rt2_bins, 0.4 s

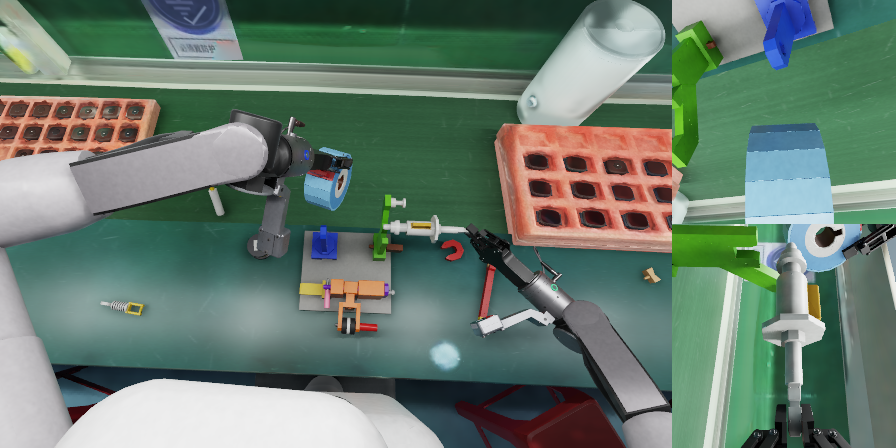R 371 -292 172, 71 70 0, 0 -1 100, 10. L 469 -7 265, 47 -30 -83, 36 92 -14, 52. Camera 142 -32 841, 33 1 -94, 4 -100 0

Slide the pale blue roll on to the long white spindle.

0 128 128 128 128 128 128 255 95 86 96 152 162 171 124
